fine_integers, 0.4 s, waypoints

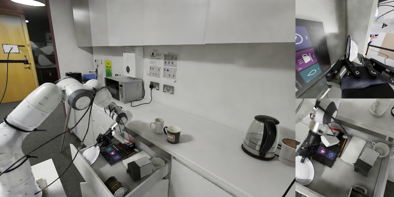R 422 116 -87, -79 11 -61, -61 -2 79, 42. Camera 83 -775 578, 65 70 -30, 74 -67 2
42221,11618,-8680,16752,-17352,-9363,4240

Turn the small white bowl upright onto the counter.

42201,11616,-8556,16700,-17443,-9363,4
